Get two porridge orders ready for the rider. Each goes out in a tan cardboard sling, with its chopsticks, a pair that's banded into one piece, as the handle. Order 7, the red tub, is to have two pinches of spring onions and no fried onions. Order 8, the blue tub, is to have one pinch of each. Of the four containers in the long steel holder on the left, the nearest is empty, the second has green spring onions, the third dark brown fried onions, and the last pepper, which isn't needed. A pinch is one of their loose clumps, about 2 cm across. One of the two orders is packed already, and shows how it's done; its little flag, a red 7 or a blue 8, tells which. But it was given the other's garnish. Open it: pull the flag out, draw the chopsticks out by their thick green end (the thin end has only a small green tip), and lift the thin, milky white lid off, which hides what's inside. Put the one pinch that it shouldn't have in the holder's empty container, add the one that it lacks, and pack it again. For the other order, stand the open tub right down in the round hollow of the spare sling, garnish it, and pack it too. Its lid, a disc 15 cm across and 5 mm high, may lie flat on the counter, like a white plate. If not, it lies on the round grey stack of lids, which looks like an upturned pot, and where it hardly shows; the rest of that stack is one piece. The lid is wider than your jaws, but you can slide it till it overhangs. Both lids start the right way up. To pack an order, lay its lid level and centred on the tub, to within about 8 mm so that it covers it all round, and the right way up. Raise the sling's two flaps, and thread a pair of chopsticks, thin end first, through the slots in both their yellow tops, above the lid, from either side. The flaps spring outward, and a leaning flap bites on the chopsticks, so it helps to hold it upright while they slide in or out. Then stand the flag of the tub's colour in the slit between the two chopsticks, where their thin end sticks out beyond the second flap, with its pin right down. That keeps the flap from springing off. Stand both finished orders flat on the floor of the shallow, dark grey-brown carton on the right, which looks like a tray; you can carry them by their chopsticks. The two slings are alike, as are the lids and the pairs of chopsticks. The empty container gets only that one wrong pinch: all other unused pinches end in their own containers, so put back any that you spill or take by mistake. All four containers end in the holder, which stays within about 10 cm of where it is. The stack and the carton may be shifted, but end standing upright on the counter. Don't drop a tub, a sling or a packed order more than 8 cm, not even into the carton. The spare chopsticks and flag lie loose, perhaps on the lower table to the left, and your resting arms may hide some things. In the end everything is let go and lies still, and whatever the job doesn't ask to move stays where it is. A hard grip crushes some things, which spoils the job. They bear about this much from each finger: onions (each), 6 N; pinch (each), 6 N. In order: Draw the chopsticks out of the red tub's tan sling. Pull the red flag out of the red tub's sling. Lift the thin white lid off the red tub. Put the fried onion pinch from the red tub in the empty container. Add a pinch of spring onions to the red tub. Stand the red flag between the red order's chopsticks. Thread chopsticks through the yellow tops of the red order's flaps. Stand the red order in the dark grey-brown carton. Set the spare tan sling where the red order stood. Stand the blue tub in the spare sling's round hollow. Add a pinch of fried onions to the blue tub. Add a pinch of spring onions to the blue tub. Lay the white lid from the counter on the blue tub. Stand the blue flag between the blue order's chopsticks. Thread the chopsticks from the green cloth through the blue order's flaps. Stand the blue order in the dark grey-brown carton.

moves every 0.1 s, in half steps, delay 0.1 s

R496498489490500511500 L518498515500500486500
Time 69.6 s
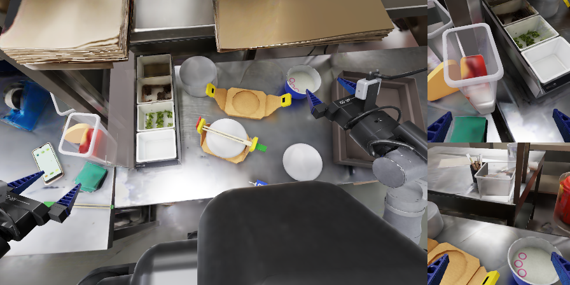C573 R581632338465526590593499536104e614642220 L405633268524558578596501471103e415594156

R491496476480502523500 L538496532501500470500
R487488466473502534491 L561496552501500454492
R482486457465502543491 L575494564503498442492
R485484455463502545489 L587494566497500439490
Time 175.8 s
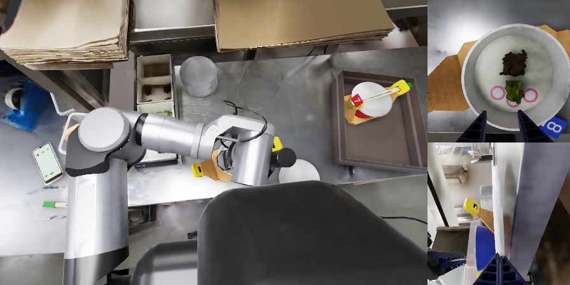C573 R585686260452503587503600498002e621620190 L514665284496599516599501516033e452591279

R432434524533490509499 L415444471476488496500
R431436528531488509499 L415444471476488496500e411458476
R425446531521482507499 L411450472480486499500e412454468
R420456532509476505499e508504517 L407454474484486500500
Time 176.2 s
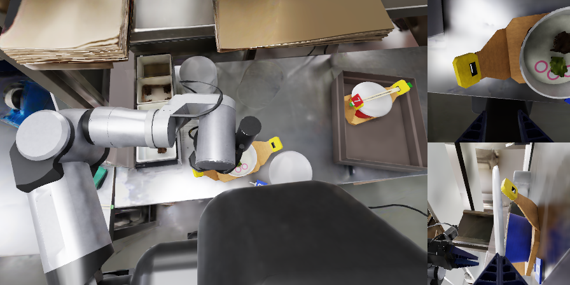C573 R570675265444484581497598518002e621622192 L496654278497600499597504525033e433585274

R416468536495470503499e520492527 L401470471486484498500
R415476540488468500499 L399482473490480499500
R413482541486468496499 L397498472496478499500
R411488539485468494499 L397508474500476500500
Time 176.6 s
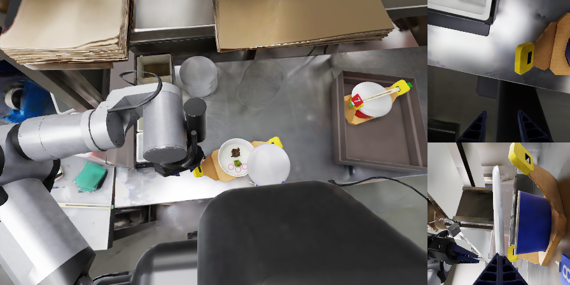C573 R555671272429489570494599510002e625621198 L477649273498600492593505536033e417581263

R415492540485472490499 L397524474504476499500e412484400
R419496540488476484499 L398532477510474500500e422482387
R437496531492482487499 L396540476510474501500
R452492523495486491499 L401540475510476501500
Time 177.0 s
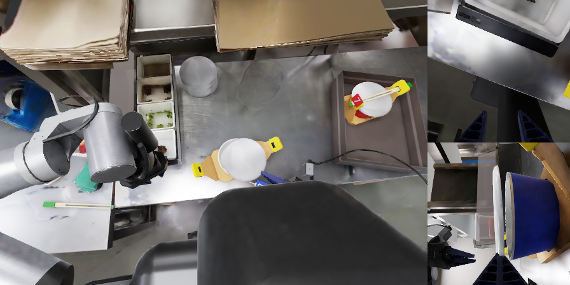C573 R539672280417504556503600498002e630619210 L456654269500600497585502553033e400577242

R474496510497492495499 L398542477510474501505
R491494505 L399542475510472501505
L397542474510472501500
L399542473510474501500
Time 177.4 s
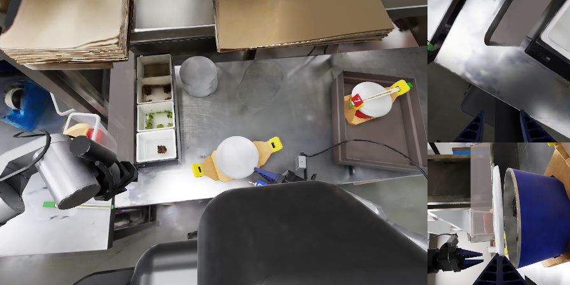C573 R535671282415507552506600496002e631619215 L433663265499600507572496569038e394569217

L397542472510472501500
L397542474510472501500
L392540476508472501500e521460465
L392540476508472501500e519466485
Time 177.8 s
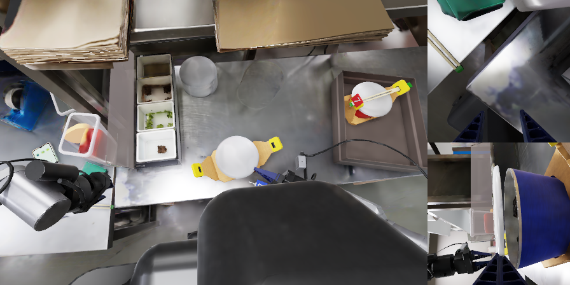C573 R535671282415507552506600496002e631619215 L415670261497599514559490580038e396562204

L390538477506470503500
L390538477502472502500
L390536481498472502500
L388536481498472502500
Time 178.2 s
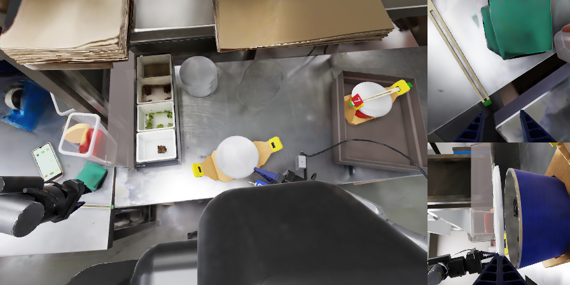C573 R535671282415507552506600496002e631619215 L391679257493599516540488591038e397561203

L387536485496472501500
L385534483492472501500
L387532487490472500500
L385530487488472500500
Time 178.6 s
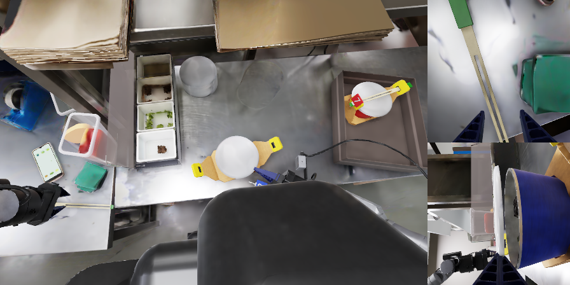C573 R535671282415507552506600496002e631619215 L370686254492599510522492597038e394568208

L396526490490474500500
L406522492492476501500
L429518491494484501500
L447512490494488501500
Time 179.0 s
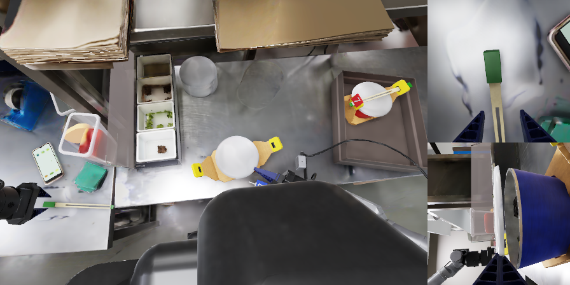C573 R535671282415507552506600496002e631619215 L354690253492600503507498600038e391577214

L473506494496494499500
L488502496
L496500497
hold
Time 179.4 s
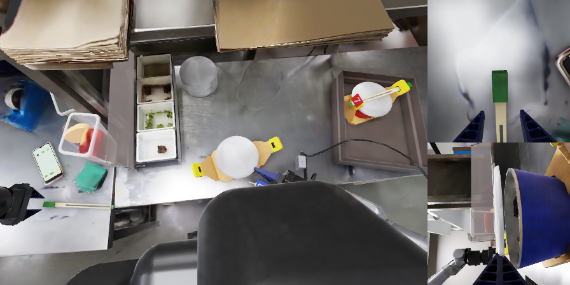C573 R535671282415507552506600496002e631619215 L349691252492600501504500600038e390581217

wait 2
R502508500
R506514501
R506518501
R504518503
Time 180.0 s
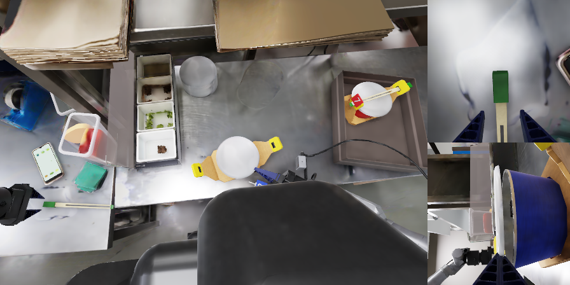C573 R535673282415507552506600497002e630620215 L349691252492600501504500600038e390581217

R502516502
R500512500
R498508498
R500508498
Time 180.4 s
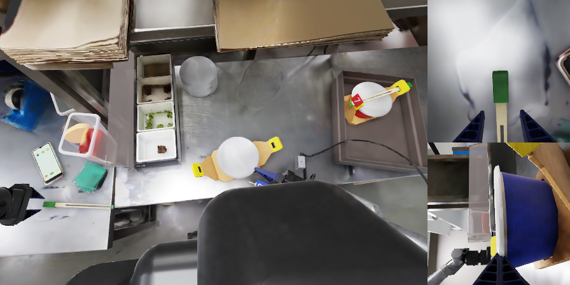C573 R536675283415506552506600497002e630621216 L349691252492600501504500600038e390581217

R500508498
R500508498
R500508498
R500508498
R500508498
R500508498
R502502498
R503498496
R503500496
hold
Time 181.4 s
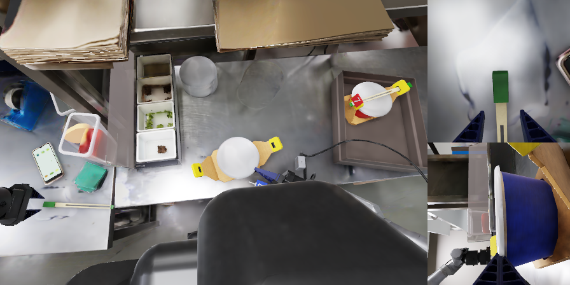C573 R536675282415507552506600497002e630621216 L349691252492600501504500600038e390581217

R502506498
R502508500
R500506500
R500504498
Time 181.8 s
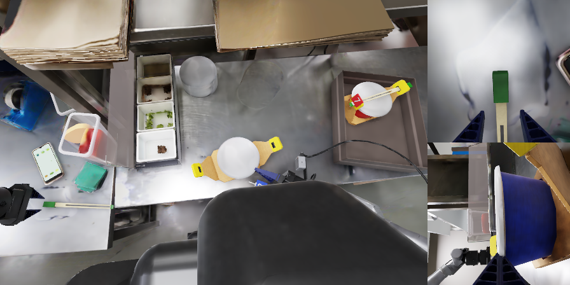C573 R536675282415507552506600497002e630621216 L349691252492600501504500600038e390581217

R500504498
R500504498
R500504498
R500504498
hold
R500502500500500500517
R500502500500500500517
R500498500500500502513
R500496500
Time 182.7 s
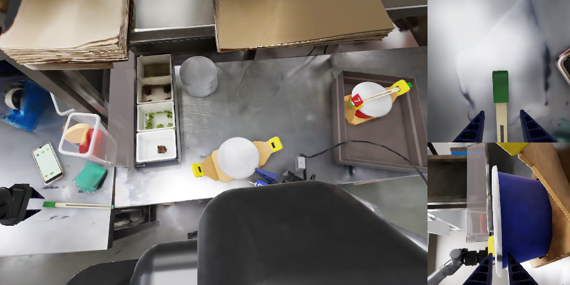C573 R536676282415507552506600496017e630621216 L349691252492600501504500600038e390581217

R513496492
R529496482
R536504479510496489500
R532506478517490480500
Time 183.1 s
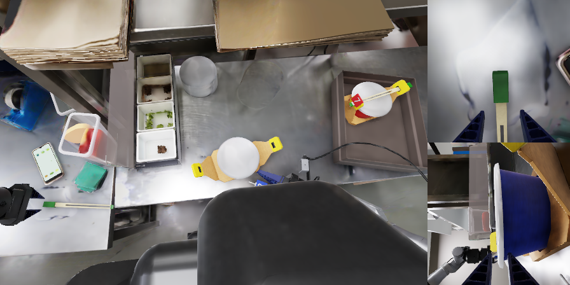C573 R540676279414508551508600499018e631618215 L349691252492600501504500600038e390581217

R521506483529480472508
R511508483538474465508
R505508491540474464509
R501506490540474464505
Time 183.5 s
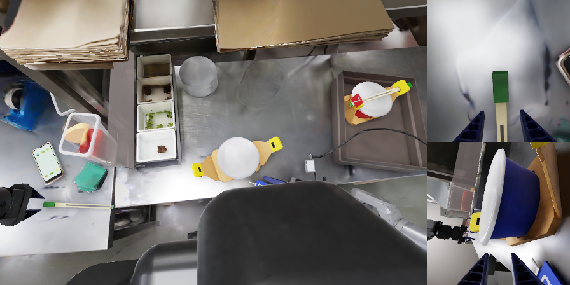C573 R544679275410518540530592525026e634611218 L349691252492600501504500600038e390581217

R501506490540474462508
R501506490540474462506
R502508488538474463508
R500508488538474463506
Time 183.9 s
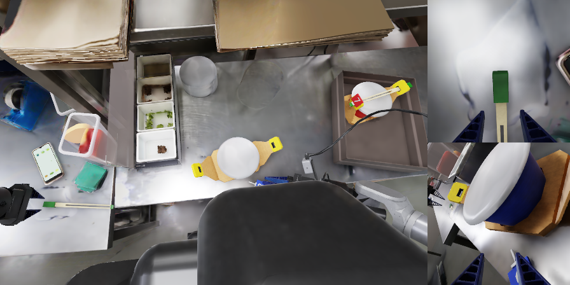C573 R544681273411534530545569557035e636603221 L349691252492600501504500600038e390581217

R500506486540474464508
R500506486540474464506
R502508486538474463508
R500506486538474463506
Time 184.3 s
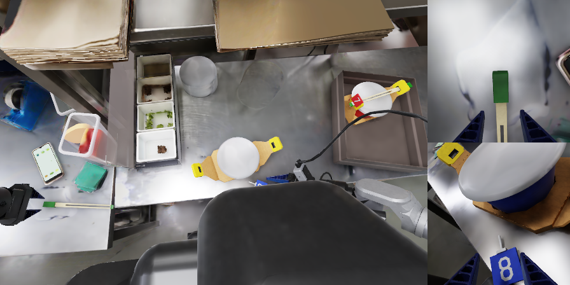C573 R545684271418550527547535581045e637595225 L349691252492600501504500600038e390581217

R498506486534476465507
R498504488531476468505
R497502491526482478505
R497502491519488485500
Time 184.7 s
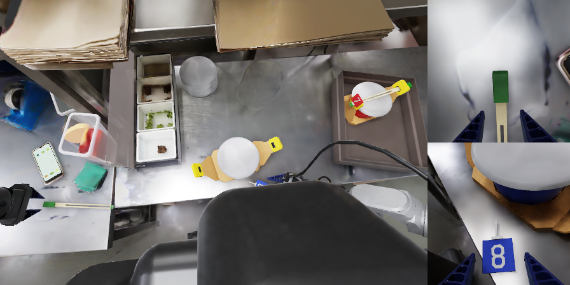C573 R546685269427562528538505592052e637588231 L349691252492600501504500600038e390581217

R497500493507494491500
hold
hold
hold
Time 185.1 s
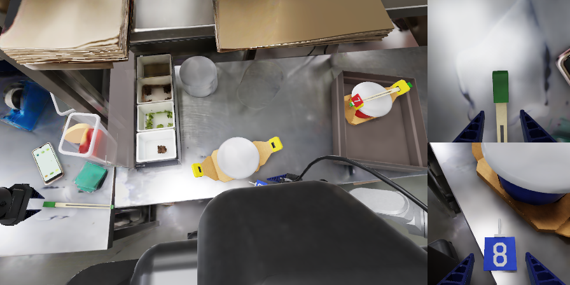C573 R546686268428564528536500593053e636588233 L349691252492600501504500600038e390582218

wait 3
R498518500 L494522501
R498536498 L486542500
R500540500 L486548498
R500534502 L482542495
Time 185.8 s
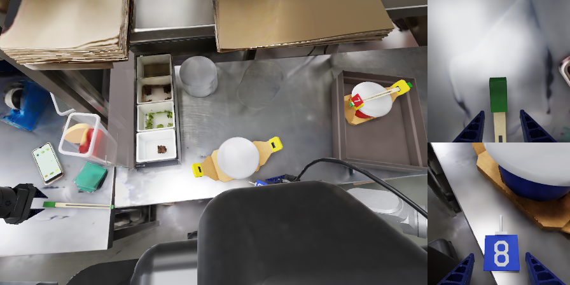C573 R545691268428564528536500593053e636592233 L347698252492600501504500600038e390587220

R500518502500502500471 L490536497
R502506500500502500471 L494528497
R502500500500500500482 L498514500500498502462
R500500500500500500488 L498504500500498502462
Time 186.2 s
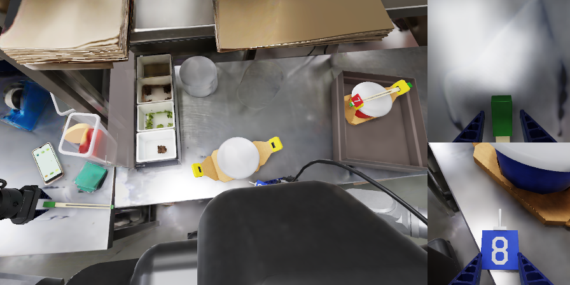C573 R545693268428564528536500593037e636595233 L346704252492600500503500600024e390592222

R500500500500500500488 L500498500500500500476
R500502500500500500488 L500498500500500500481
R500500500 L500498500500500500481
L498498502500500500481
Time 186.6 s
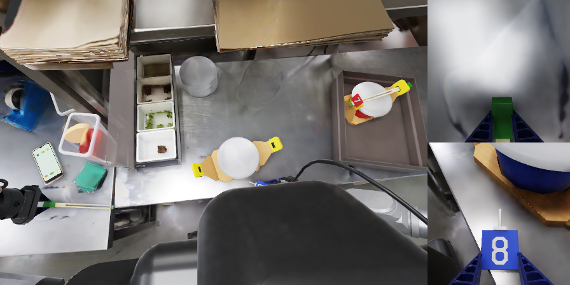C573 R545693268428564528536500593037e636595233 L346704252492600500503500600020e390592222

hold
hold
hold
hold
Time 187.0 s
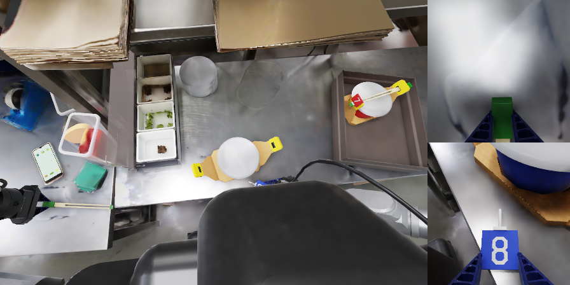C573 R545693268428564528536500593037e636592233 L346703252492600500503500600019e390592222

R502480498496502501490
R505458497490504502490
R510450489470510510490
R517454482451516515490
R524462485445520514490
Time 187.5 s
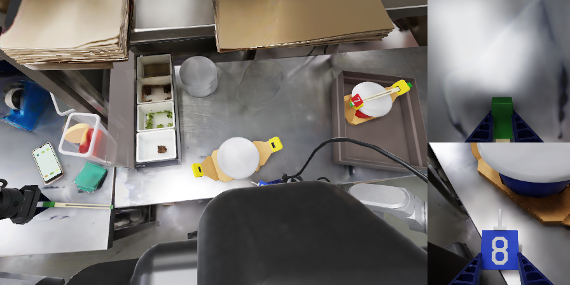C573 R547684265426564519543523587037e636583235 L346703252492600500503500600019e390592222

R528464490445522514490
R530470501452530513490 L500478500
R535478511456538512490 L500456500
R540492518462546508490 L506436501
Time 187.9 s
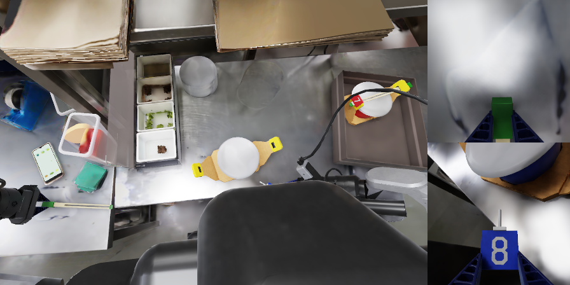C573 R553677264422561512555557561037e634573237 L346699252492600500503500600019e390588220

R546500529469554503490 L516430502500500498490
R546506529473558502490 L554440506496496489490
R544508531476558500490 L586454509490492484490
R542506533476558500490 L607464512488492484490
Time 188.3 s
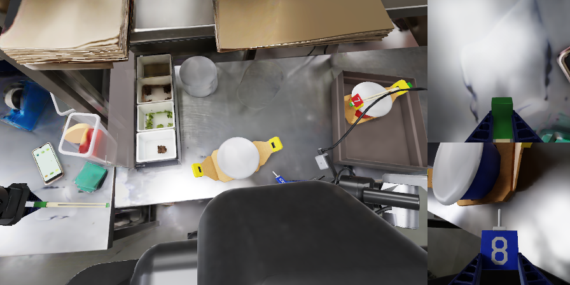C573 R562678272430564531571568521037e632568238 L355687252498600496499504600019e391579216

R539504536476558500490 L606466510490492486490
R536500540473556502490 L608468508491490493490
R532496541473556504490 L607468504492486499490
R529490549473556504490 L611470503494486501490
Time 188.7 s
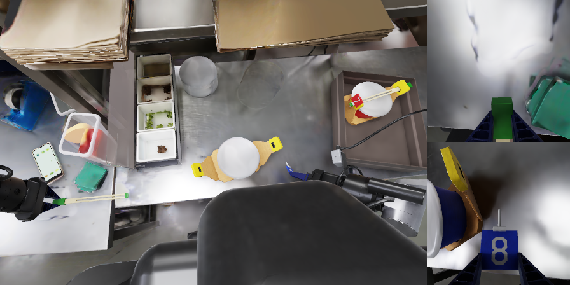C573 R570678280444570544571569482037e630564238 L373681253503599489490511599019e392573213

R524484552469554503490 L609470498493484505490
R517474563469550505490 L611472501497486508490
R510468568468548509490 L611474505499488510490
R507462574466548509490 L610476510504492513490
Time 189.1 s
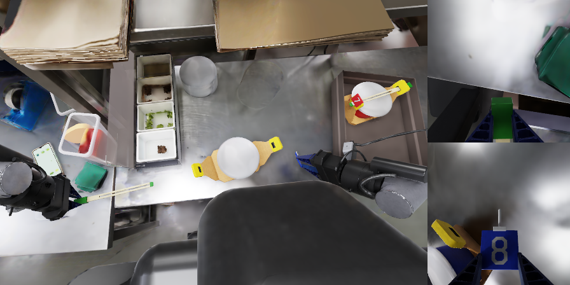C573 R575675290460579546552561440037e628560238 L395675254500599486476514596019e393568210

R508458580466548509490 L609476516510494516490
R495454572463540515490 L605478516512496516490e499502520
R483456558458536522490 L601482517512498514490
R466454539457526532490 L581494512509500507490
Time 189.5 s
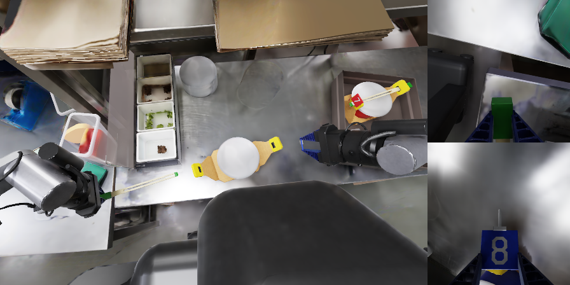C573 R576668303465588533522541412037e629562239 L416671257489599492467504594019e393568212

R458456526458518536490 L565500514506502503490
R456462512460514538490 L548504515502502498490
R455462505462512537490 L544506515503502492490
R465474503471508528490 L536506514503500490490
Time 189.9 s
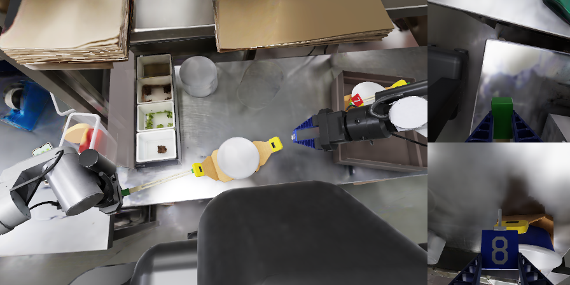C573 R566659305444582508501510400037e633579243 L429671260489599495467501594019e392574220

R473480504481504521490 L534506513503500490490e497522508
R488490502490502511490 L521504507e495518503
R496496501 L504504501
L498500500
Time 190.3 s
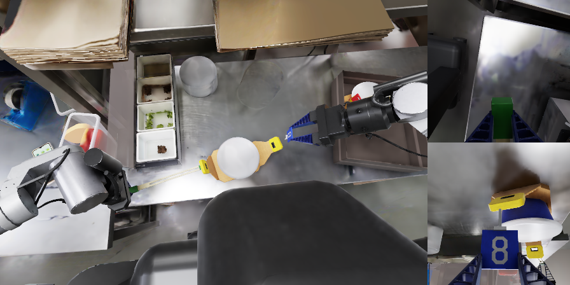C573 R562657306437577503498502400037e633586246 L434672262493600497467501594019e392577221

hold
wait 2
L506504503500502498490
L511506506500504498490
L519504509
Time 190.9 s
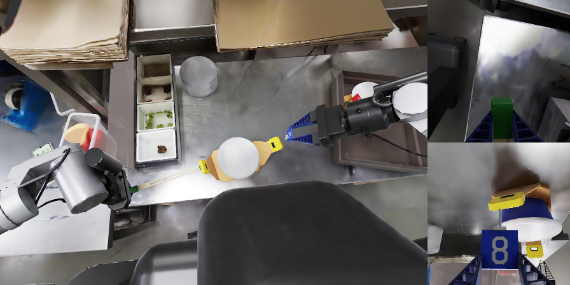C573 R562657306436577502498502400037e633586246 L435672262494600497469501595020e392578222

L523500510
L523498511
L521498509
L519498507
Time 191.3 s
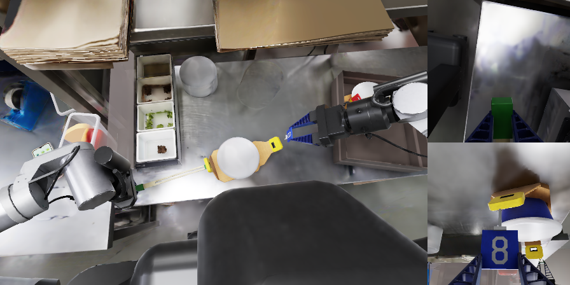C573 R562657306436577502498502400037e633586246 L439672264494600497468501595020e392582226

L517498507
L516500504
L516500504
L516500504
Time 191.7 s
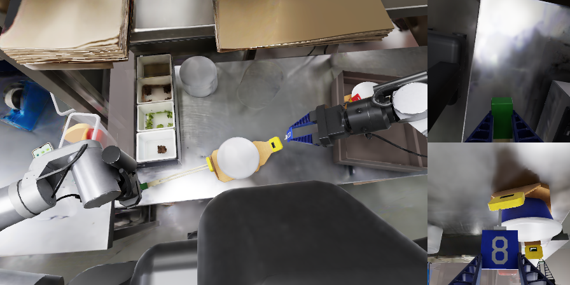C573 R562657306436577502498502400037e633586246 L441672264494600497468501595020e392584229

L515498506
L519498507
L521500507
L523500510
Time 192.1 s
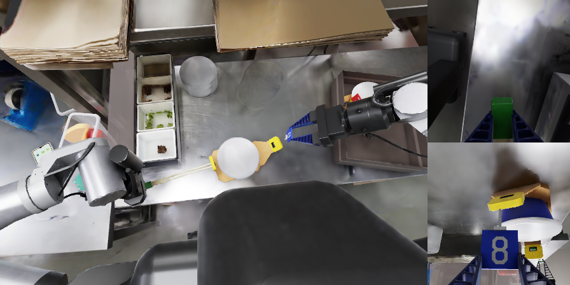C573 R562657306436577502498502400037e633586246 L445672266494600497469501595020e393587232

L523498510
L515498506
L506500503
hold
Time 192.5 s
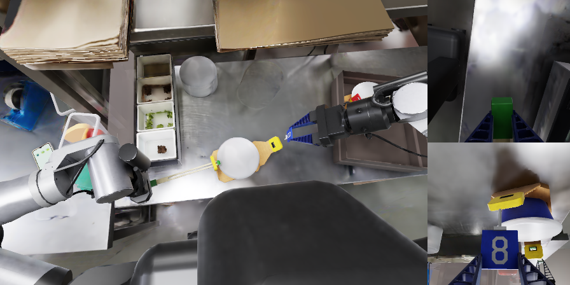C573 R562657306436577502498502400037e633586246 L448672267494600497469501595020e394590236

hold
hold
R500518500 L517500507
R500536500 L537500512
R489530494 L548500515
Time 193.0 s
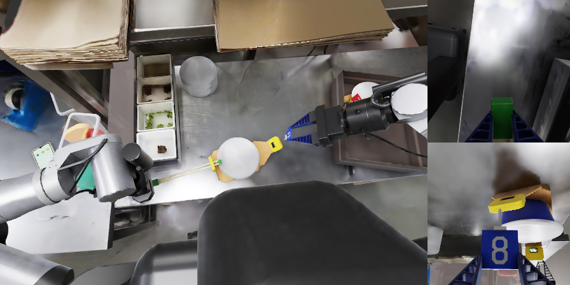C573 R562660306437577503498502400037e633587246 L452672268494600497468501595020e396592240

R479514491 L548498517
R470494487 L548498517
R466482487 L546500517
R465476489 L546500515
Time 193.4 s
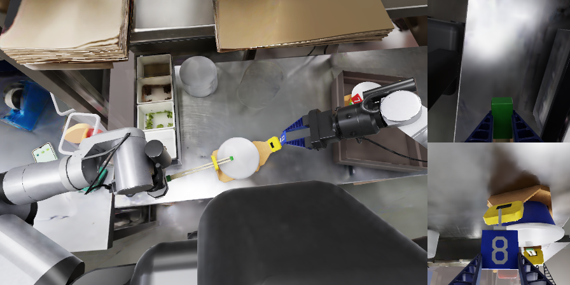C573 R557660304436577502497501400037e633588247 L462672271494600497469501595020e403597250

R465476491 L548500515
R479486495 L548498517
R494494499 L548498517
L544500517
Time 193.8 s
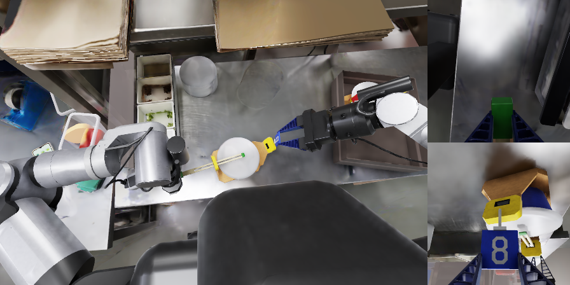C573 R553657302436577502498501400037e633587247 L472672274494600497469501595020e410600259

L542500514e535486534
L523500508e519480521
L506498503
hold
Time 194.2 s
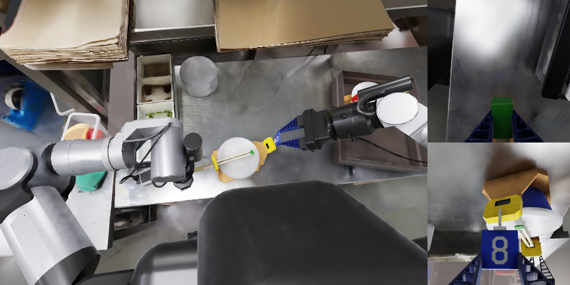C573 R553657303436577502498501400037e633587247 L477672276494600497469501595020e415600264

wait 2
R490496497 L504500501
R481494493 L510500503500498500490
R475490492 L514500504
R475492492 L512500502500498500490
